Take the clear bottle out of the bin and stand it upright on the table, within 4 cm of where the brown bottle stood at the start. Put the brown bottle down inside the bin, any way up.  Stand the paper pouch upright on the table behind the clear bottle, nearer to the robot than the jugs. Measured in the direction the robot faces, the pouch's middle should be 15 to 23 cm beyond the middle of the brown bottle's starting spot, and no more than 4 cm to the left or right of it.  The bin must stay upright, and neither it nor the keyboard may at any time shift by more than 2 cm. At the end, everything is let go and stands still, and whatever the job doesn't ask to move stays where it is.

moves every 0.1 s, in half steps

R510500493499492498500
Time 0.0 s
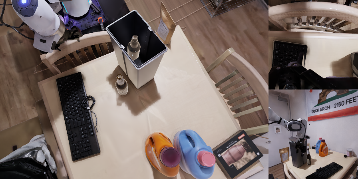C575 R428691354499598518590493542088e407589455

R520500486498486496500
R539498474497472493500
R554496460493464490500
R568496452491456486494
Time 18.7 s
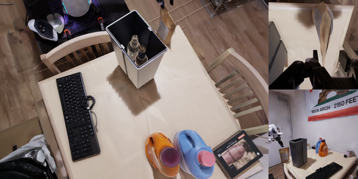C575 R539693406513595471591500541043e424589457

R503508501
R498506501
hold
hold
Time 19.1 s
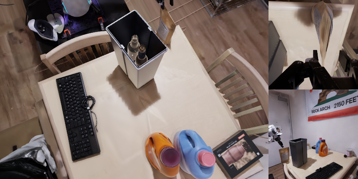C575 R539694406514594469591500542043e424590457

hold
hold
hold
hold
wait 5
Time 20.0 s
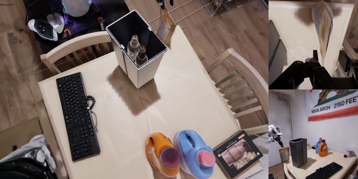C575 R539694406514594469591500542043e424590457

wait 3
R504520494
R506538486
R514562478500500500494
R520582472502500499494
R525584474504502500493
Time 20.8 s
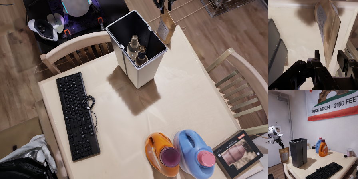C575 R539701402514593467591502542037e426590454

R527578478
R524554486
R525530492
R522512496
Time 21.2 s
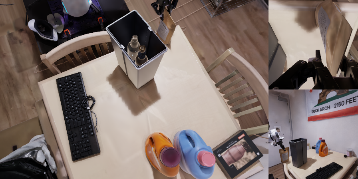C575 R539709400513594468591502541035e431591448

R521502497
R519500498501500497465
R517502498501500497465
R514504497502500499468
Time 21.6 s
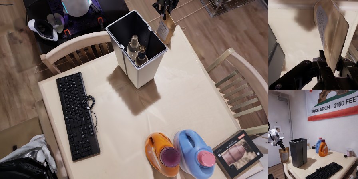C575 R541708400513594468591501541022e431591447

R511506499502500499478
R506506499502500499487
R502504499
R497504499
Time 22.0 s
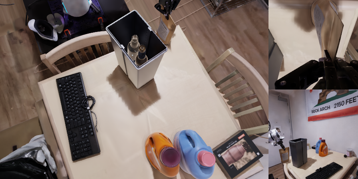C575 R542708400514594469591500541004e432592446

R497504499
R497504499
R497504499
R497504499
R497504499
R497488499
R496470500
R496446500
R496420500
R495410498
R493406499
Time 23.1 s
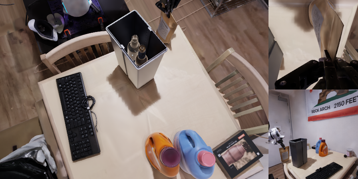C575 R543703400515594470591499541004e431591448

R490424503
R489446505
R488462508
R491470509
